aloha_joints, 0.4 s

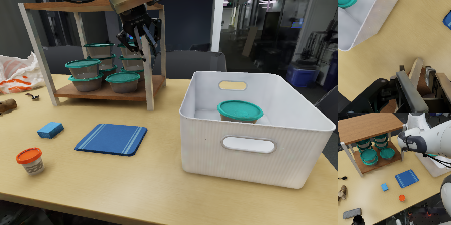R joints 15 -2 -5 -122 -12 139 -42, 609 88 241, 33 -7 -94, -81 49 -32, 35. Camera 174 -316 338, 71 54 -46, 59 -80 -2
[0.264, -0.029, -0.083, -2.124, -0.206, 2.418, -0.739, 0.39]

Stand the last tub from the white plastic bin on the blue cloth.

[0.118, 0.270, -0.178, -1.692, 0.015, 2.102, -0.902, 0.38]
